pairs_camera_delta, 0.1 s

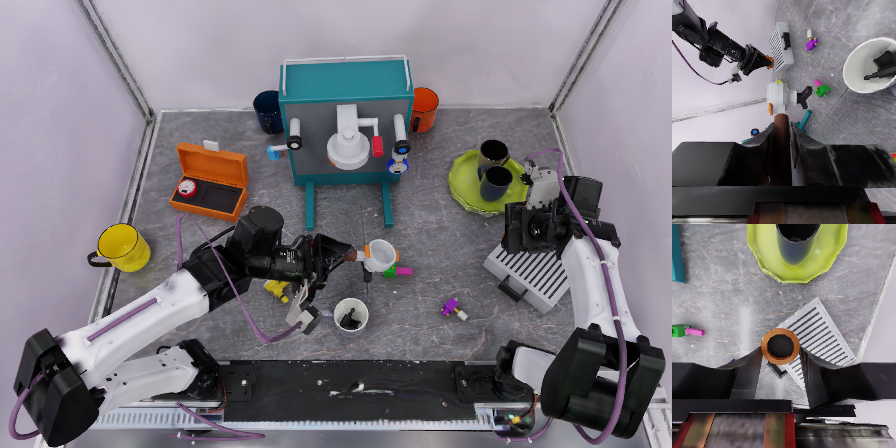R 381 32 929, -9 -10 99, 99 -11 7, 58. L 15 57 812, 92 16 36, -39 56 73, 22. Camera 952, -2 -49 -87

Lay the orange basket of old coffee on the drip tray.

R: position x=+33 y=-2 z=+26 rotation rx=-0.2 ry=+4.8 rz=+4.5 grip=-40 | L: position x=+0 y=+0 z=+0 grip=-22
